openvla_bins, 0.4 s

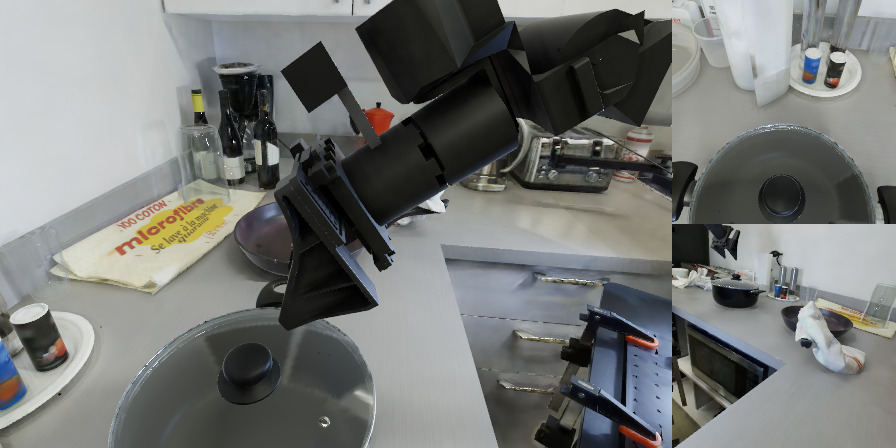R -31 55 296, -83 50 23, -2 -45 89, 69. Camera 419, 2 -89 -45

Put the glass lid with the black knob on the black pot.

127 127 129 128 128 128 238
